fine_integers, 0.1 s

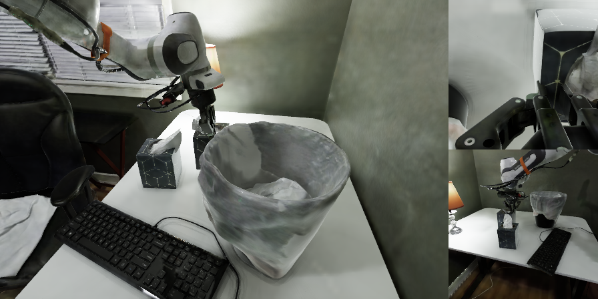R 757 -142 165, 6 -18 -98, 96 29 0, 19. Camera 173 -432 522, 78 33 -53, 39 -92 -1
75680,-14224,16484,17763,23942,-1695,1910

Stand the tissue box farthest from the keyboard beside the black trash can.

74570,-14994,16455,18422,23425,-1933,0
